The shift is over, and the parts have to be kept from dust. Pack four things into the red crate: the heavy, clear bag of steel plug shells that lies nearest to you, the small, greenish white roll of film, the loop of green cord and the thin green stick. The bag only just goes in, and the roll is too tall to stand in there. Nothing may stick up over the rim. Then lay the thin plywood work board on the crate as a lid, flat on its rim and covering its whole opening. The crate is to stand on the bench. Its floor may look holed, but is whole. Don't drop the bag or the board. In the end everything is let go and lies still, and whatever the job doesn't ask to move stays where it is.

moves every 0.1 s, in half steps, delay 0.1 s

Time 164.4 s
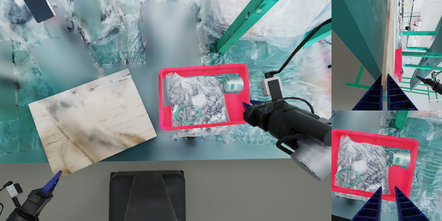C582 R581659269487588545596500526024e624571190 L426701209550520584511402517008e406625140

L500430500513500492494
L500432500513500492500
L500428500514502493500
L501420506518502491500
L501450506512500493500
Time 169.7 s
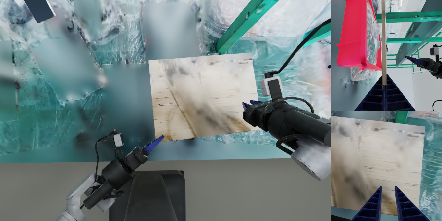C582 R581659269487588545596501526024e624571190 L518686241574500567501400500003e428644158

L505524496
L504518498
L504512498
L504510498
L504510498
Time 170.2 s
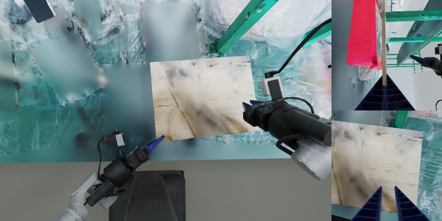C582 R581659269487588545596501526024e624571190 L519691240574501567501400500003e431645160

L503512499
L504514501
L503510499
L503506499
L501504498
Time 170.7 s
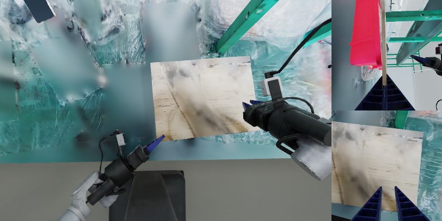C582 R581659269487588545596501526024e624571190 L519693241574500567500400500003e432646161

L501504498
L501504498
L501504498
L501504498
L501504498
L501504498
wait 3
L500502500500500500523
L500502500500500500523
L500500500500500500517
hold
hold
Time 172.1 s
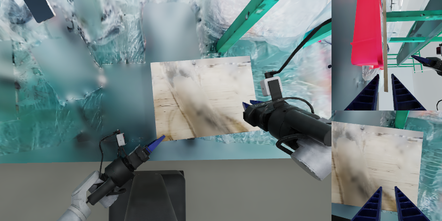C582 R581659269487588545596501526024e624571190 L519693241574500567501400500024e432646161

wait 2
L479500481
L458500462
L447496454
L453484463
L466484475
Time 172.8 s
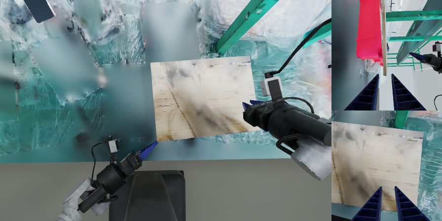C582 R581659269487588545596501526024e624571190 L511692234575500567501400500025e426643156

L458468474
L442448468
L460466480
L489486495
hold
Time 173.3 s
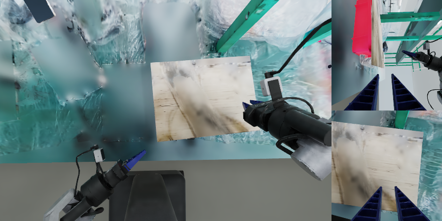C582 R581659269487588545596501526024e624571190 L502684228575500567501400499025e416637149

hold
hold
hold
hold
hold
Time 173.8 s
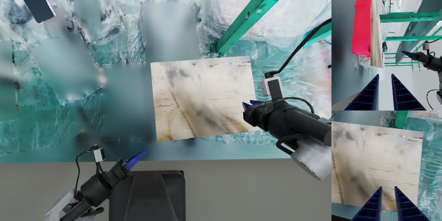C582 R581659269487588545596501526024e624571190 L502684228575500567500400500025e416637149

hold
hold
hold
hold
hold
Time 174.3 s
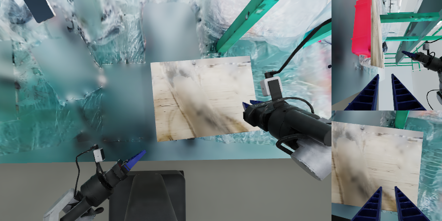C582 R581659269487588545596501526024e624571190 L502684228574500567501400500025e416637149

hold
hold
hold
hold
hold
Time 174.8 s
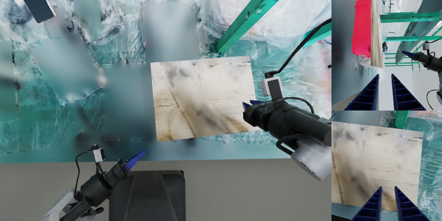C582 R581659269487588545596501526024e624571190 L502684228574500567501400500025e416637149

done
